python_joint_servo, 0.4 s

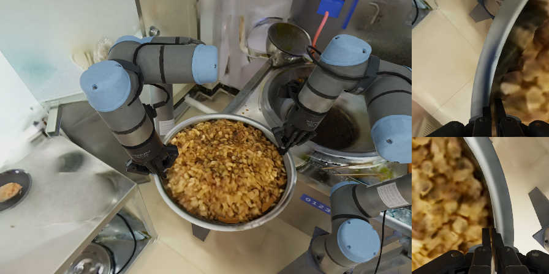R joints 16 -62 -96 -103 97 62, 10 16 415, -17 12 -98, 67 -71 -20, 4. L joints -238 -59 -93 -120 99 -197, -234 257 421, 10 -13 -99, 73 -66 16, 6. Camera -443 -9 963, 54 33 -77, 53 -85 0
right.servo_j([0.278, -1.079, -1.675, -1.794, 1.701, 1.084])
right.gripper.move(0.004)
left.servo_j([-4.153, -1.025, -1.618, -2.089, 1.734, -3.434])
left.gripper.move(0.006)

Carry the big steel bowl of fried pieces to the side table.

right.servo_j([0.338, -1.102, -1.678, -1.756, 1.686, 1.159])
right.gripper.move(0.000)
left.servo_j([-4.262, -1.063, -1.608, -2.074, 1.734, -3.528])
left.gripper.move(0.000)
